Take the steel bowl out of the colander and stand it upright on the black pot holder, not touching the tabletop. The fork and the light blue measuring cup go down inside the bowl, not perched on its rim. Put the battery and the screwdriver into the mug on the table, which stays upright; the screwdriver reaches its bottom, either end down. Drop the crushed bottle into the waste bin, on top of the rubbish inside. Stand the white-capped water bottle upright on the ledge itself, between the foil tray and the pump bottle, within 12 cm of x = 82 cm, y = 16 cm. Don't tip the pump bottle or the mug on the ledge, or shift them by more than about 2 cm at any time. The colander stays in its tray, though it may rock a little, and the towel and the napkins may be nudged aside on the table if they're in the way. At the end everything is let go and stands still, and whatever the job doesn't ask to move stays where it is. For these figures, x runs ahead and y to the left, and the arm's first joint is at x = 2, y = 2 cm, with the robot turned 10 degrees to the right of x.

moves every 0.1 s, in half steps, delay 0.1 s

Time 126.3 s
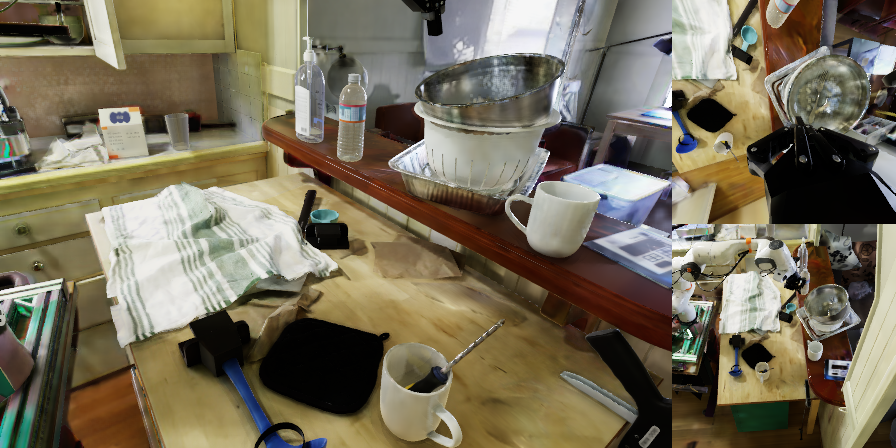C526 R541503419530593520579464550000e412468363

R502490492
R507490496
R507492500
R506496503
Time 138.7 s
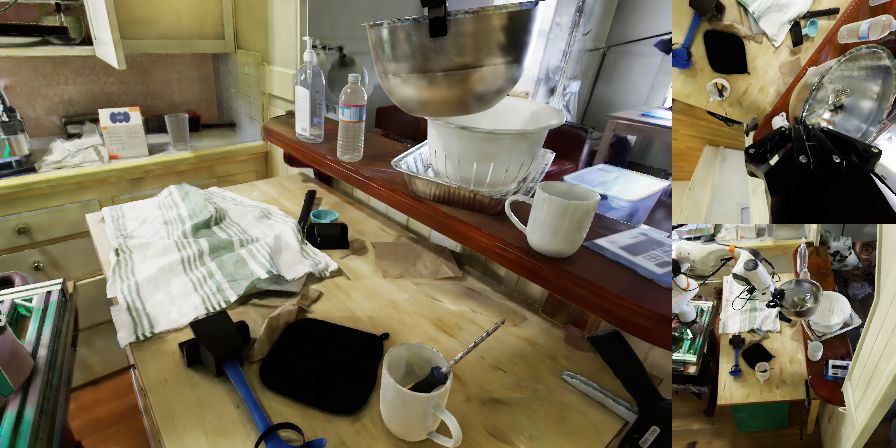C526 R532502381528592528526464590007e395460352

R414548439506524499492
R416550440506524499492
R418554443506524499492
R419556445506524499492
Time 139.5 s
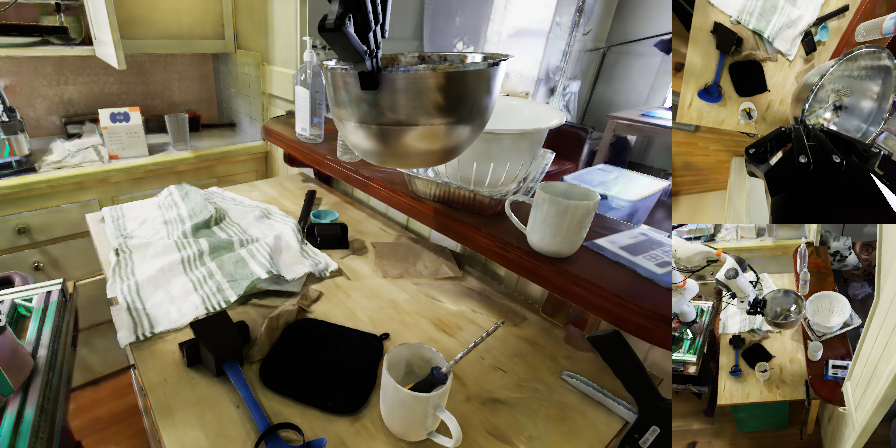C526 R512517367527593525545465582007e374458352

R426566453505522497492
R429566454505522497492
R429564454505522497492
R429564454505522497492
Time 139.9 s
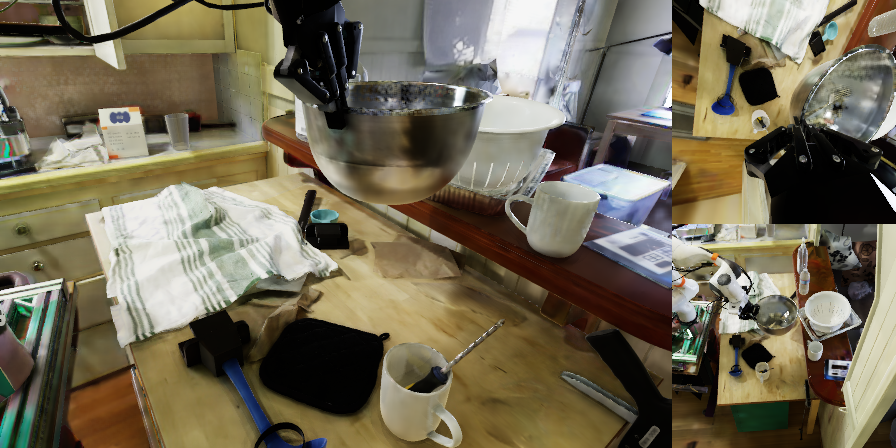C526 R503527361526594524553466578007e366458353

R429564454504522495492
R429564454504524495492
R430564455504524495492
R430564455504524495492
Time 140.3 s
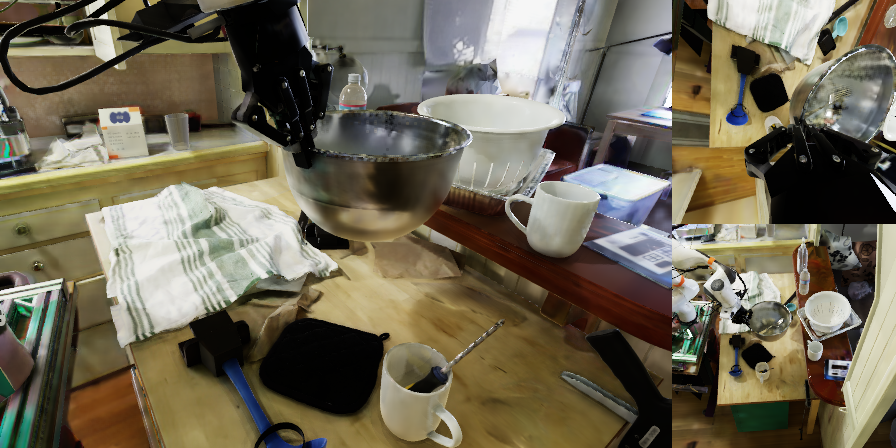C526 R494537356525594522561467572007e359459354

R434566455504522495492
R437568456504522495492
R442572460504522495492
R447576464504522495492
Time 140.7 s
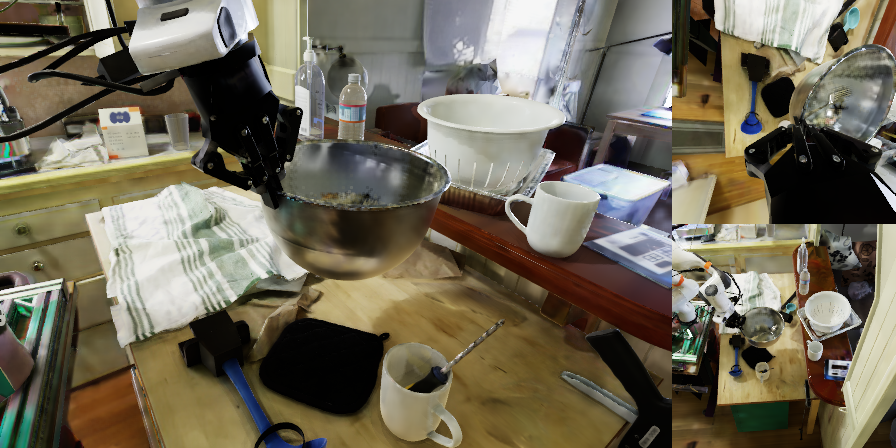C526 R486548351525595521568468566007e353460355

R453580467503516494492
R460580470503512494492
R470558476502508492492
R477552481499504491492
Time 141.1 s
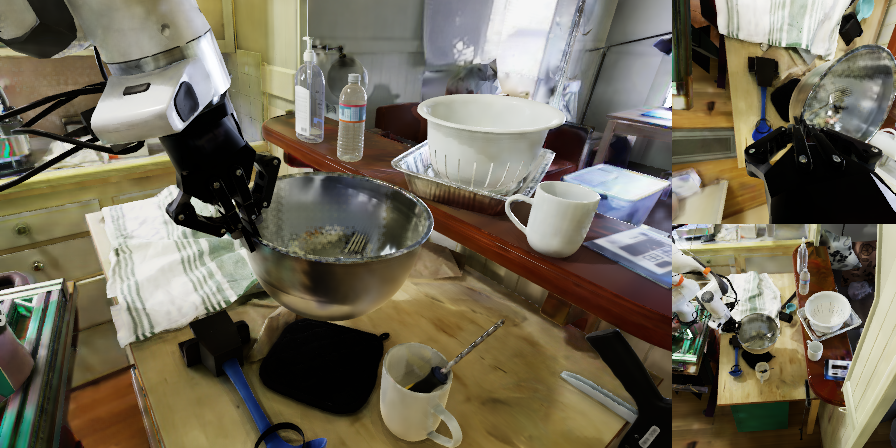C526 R479560347525595520574468560007e352461355

R485546483499500491492
R488546484499498491492
R490540487501498490492
R495538487501498490492
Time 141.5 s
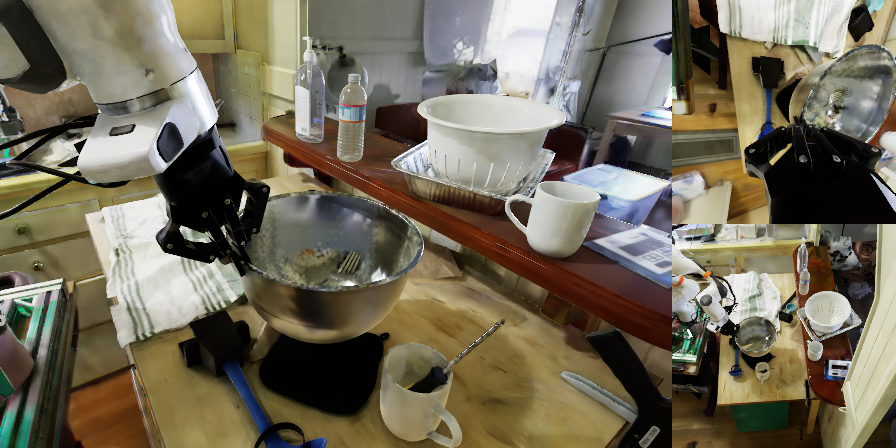C526 R477567346525595520575468558007e352461355

R496532489501496490492
R498528492500496493492
R499526494500496493492
R500524493500496493492
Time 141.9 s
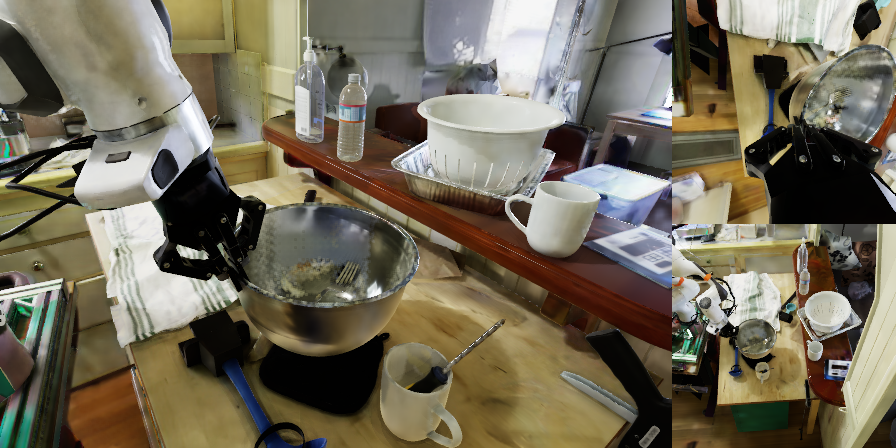C526 R476571345526595520575468558007e354460355

R500524493499496491492
R499522491499496491492
R499516494500498493492
R499510494500498493492
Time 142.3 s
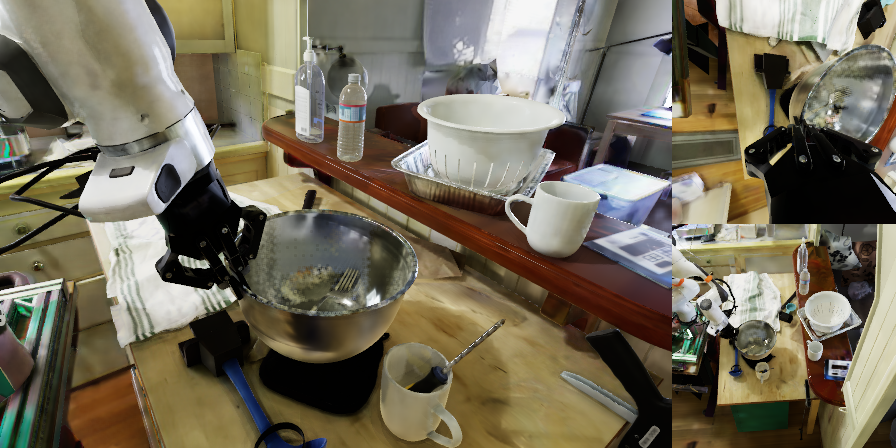C526 R476574345526595520575468558007e356460354

R499506494500496493492
R500502493499496491492
R500502493499496491492
R500502493499498491492
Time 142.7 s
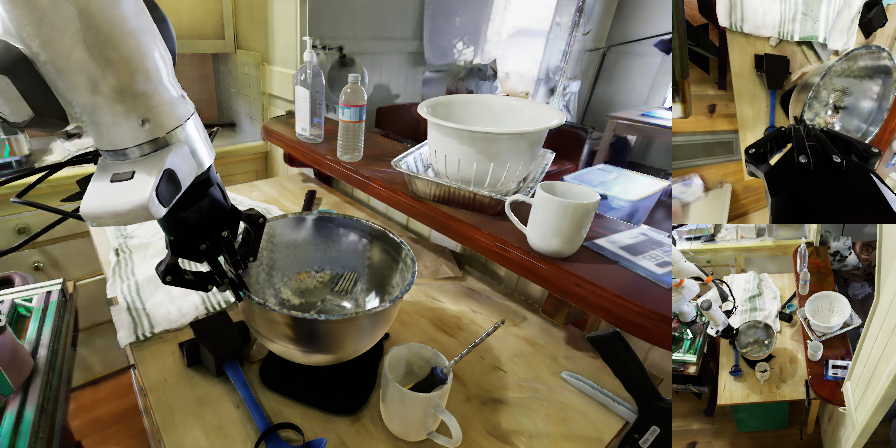C526 R476575345526595520575468558007e356460354

R497502495500498493492
R496502498
hold
R498496501
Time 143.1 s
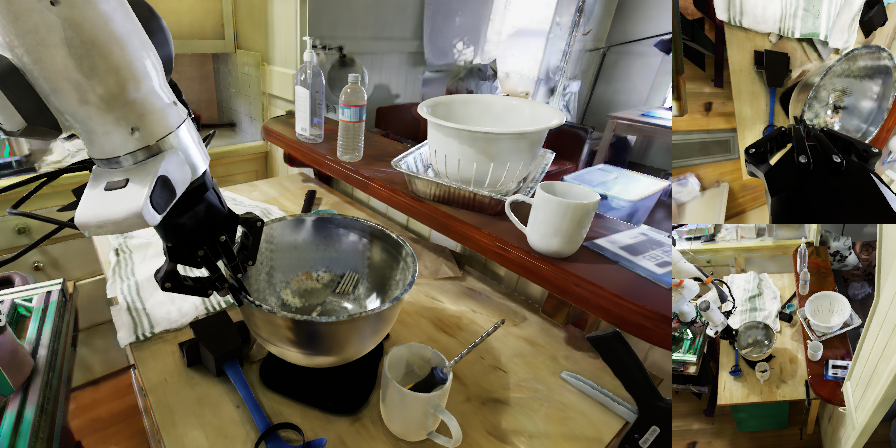C526 R476576344528594520573466559007e356460353

R498494501
R498494501
R498494501
hold
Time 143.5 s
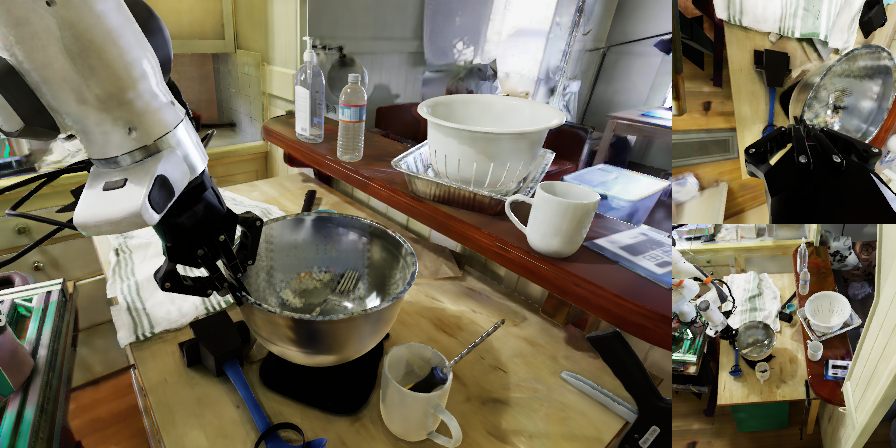C526 R476575344529594520573465559007e356460353

hold
hold
hold
hold
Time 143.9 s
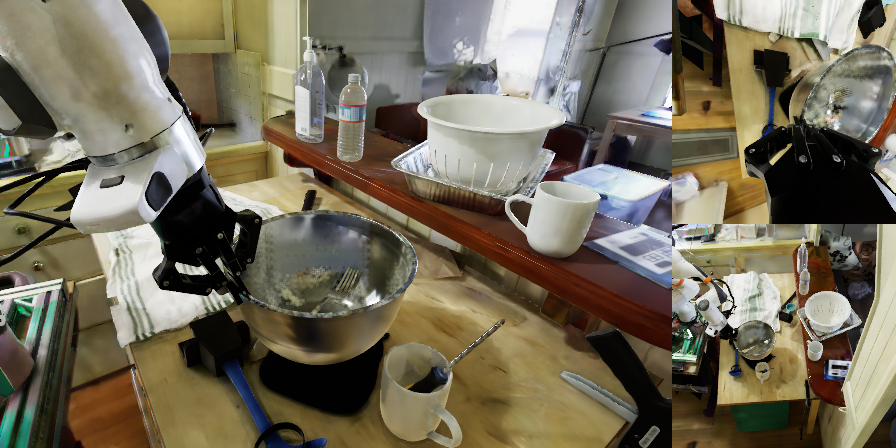C526 R476575344529594520573465559007e355460353

R498520501
R498536501
R500540500
R505544497
R509544495
R510542494
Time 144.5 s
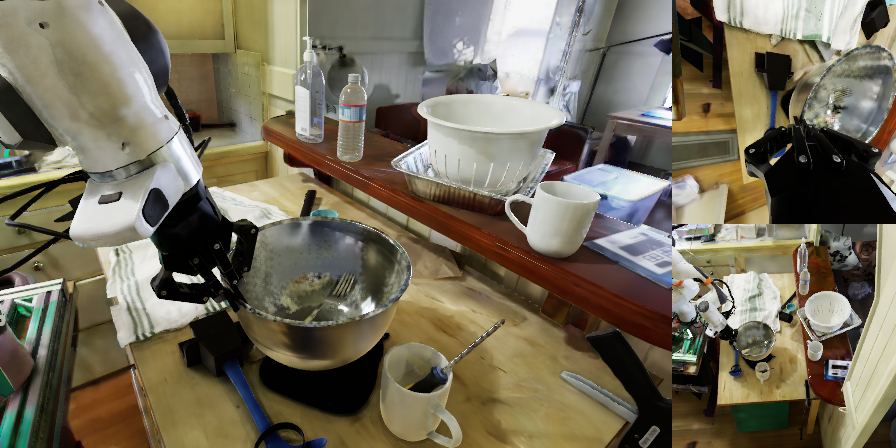C526 R475579345529593521573464558007e357459352

R510538494
R510532494
R509530495
R509528495
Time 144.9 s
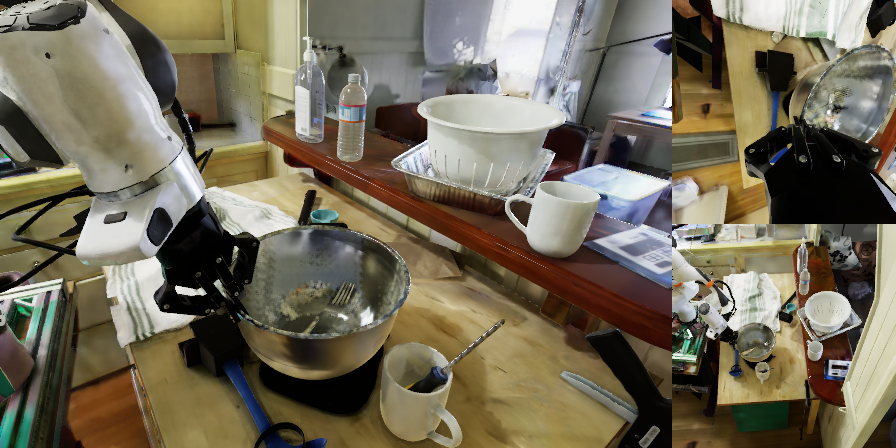C526 R475583345529593521573464558007e360459351

R509530495
R509526495
R509520495
R509516495
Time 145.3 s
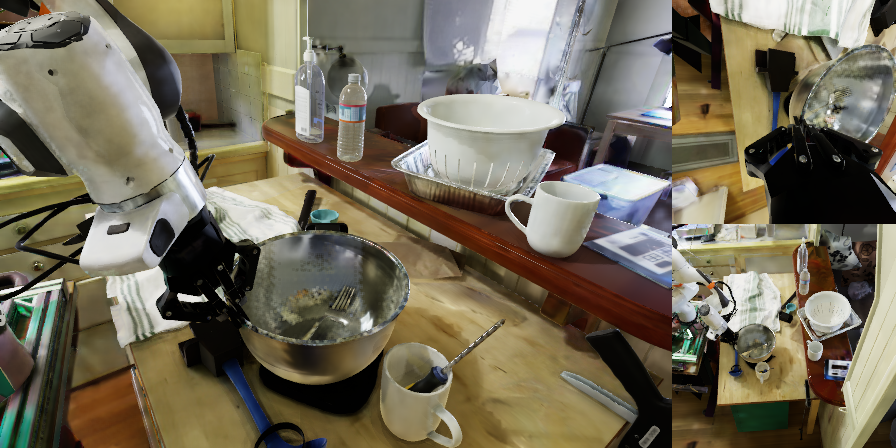C526 R475585345529593521573464558007e363458350

R506516494
R506514494
R506514494
R506514494
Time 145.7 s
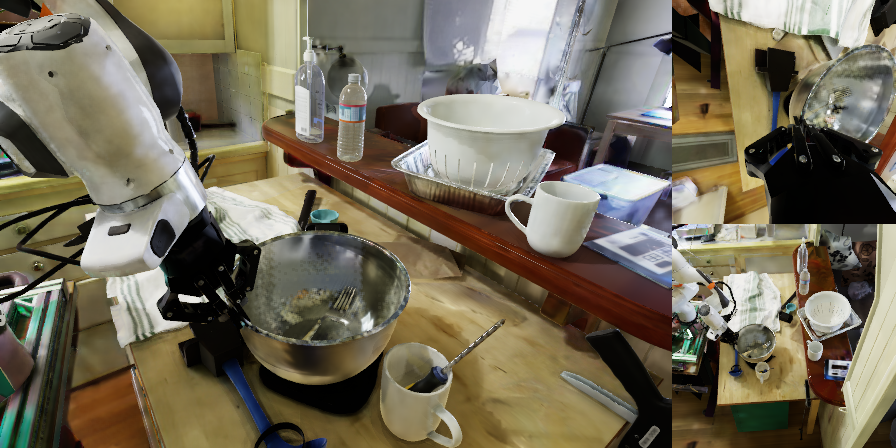C526 R475585345530593521573464558007e363458350

R504514495
R504512495
R502510496
R501508497
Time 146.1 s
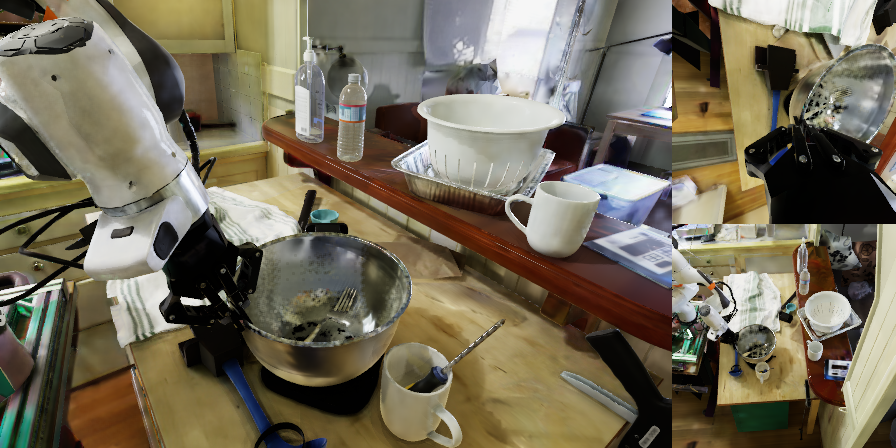C526 R476586344530593520572464559007e364458350

R497508499
R496508500
R496506500
R496506500
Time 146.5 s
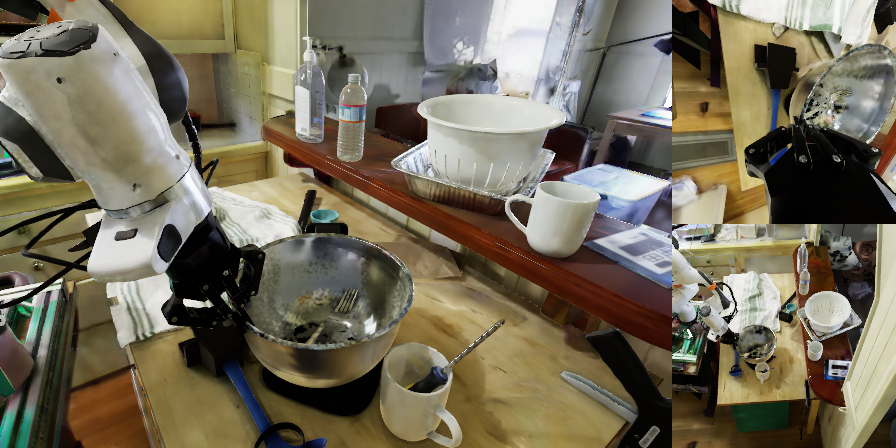C526 R477586344530593520572464559007e366458350

R496506500
R496504500
R494504501
R494504501
R494504501501500502526
R494504501501500502526
R494502501501500502525
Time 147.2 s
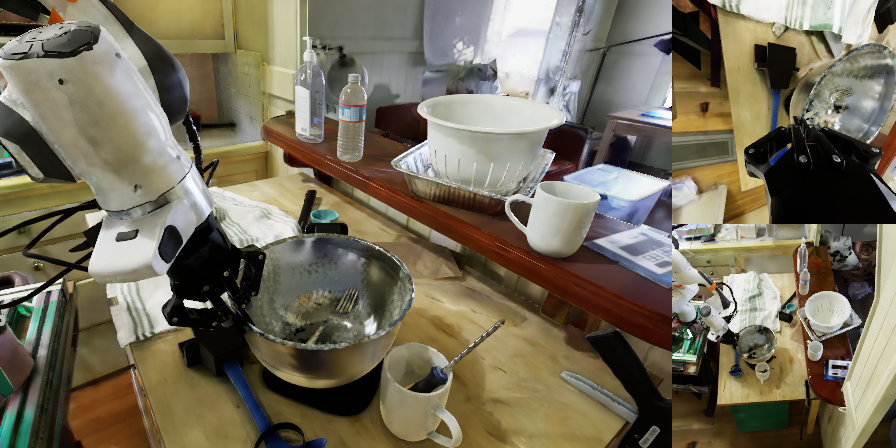C526 R476587344529594520573465559013e366458350

R498498501500500500517
R493468495499500498508
R488440491
R480406493499498498500
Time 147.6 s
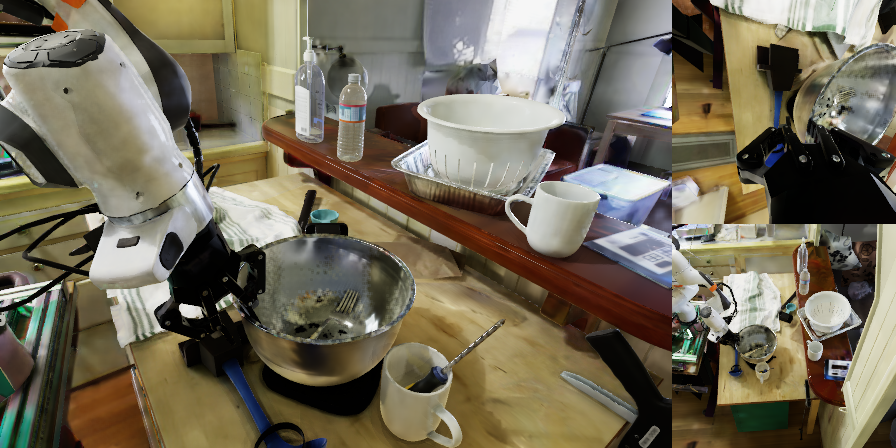C526 R476588344528594520573466559034e366458350

R473380502500496500500
R486394531496490500500
R498420557492486502500
R510454577490482503500
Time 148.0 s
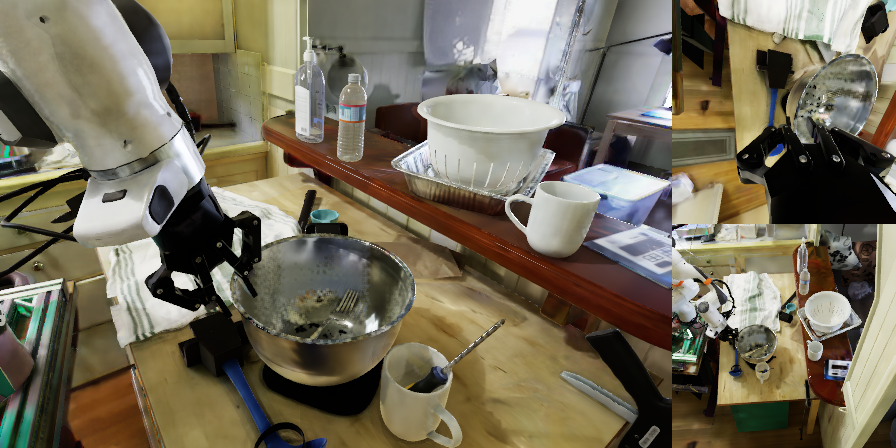C526 R475576345529593521569464563034e356459352

R520478586490482506500
R526488589491480508500
R532492590489480509500
R536496590489480509500
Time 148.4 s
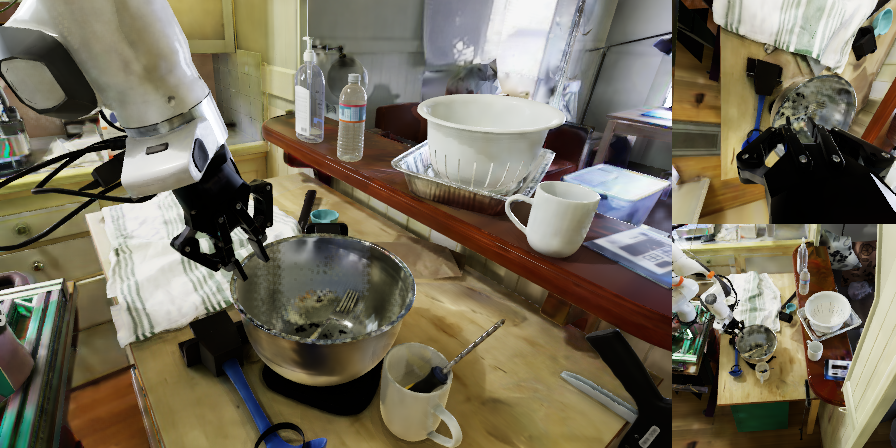C526 R478572357527594520562467571034e355460354

R539496591489480509500
R542496591489480509500
R544496590489480509500
R544496590490480506500
